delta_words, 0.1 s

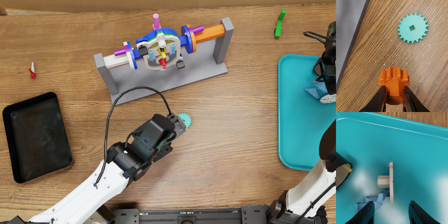R 488 778 348, 50 86 -2, 7 -6 -100, 35. L -46 793 214, 17 82 54, 60 35 -72, 17. Camera 908, -2 94 33, 100 2 0

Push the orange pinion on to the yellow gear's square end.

R open 1 L right 3 up 39 away 56 tipaway 14 ccw 21 tipright 5 close 14
